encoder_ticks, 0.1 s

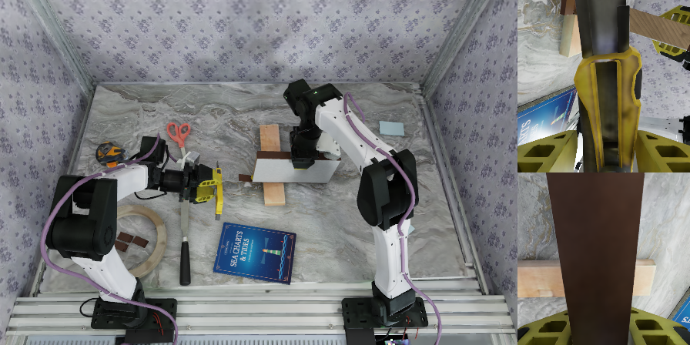R joints 25 121 111 -77 -7 113, 373 -104 127, -1 12 -99, -100 -4 1, 22. L joints -7 101 50 -19 73 -38, 296 114 120, 0 -96 -29, 29 -28 92, 35. Camera -144 3 971, 49 0 -87, 0 -100 0
2330,3430,3312,1176,1971,3336,22,1964,3196,2622,1830,2875,1616,35

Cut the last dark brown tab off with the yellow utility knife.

2330,3432,3302,1190,1969,3334,0,1910,3237,2657,1862,2926,1600,0
